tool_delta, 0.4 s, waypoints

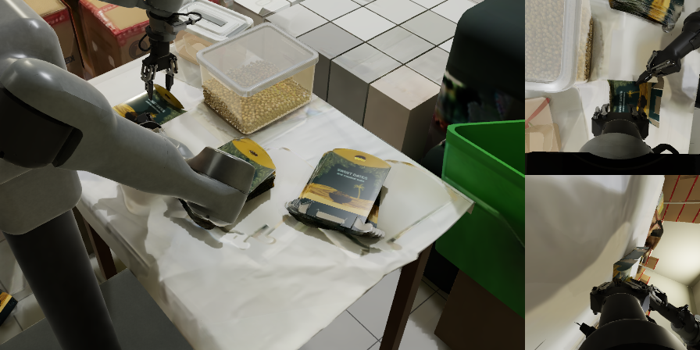R -292 1025 1202, -8 50 86, -45 -79 42, 0. L -286 998 1296, -12 98 -13, -69 -18 -70, 58. Camera 1033, 0 71 70, 100 0 0

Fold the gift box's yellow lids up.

R509480498506502500500 L498502501499499501499
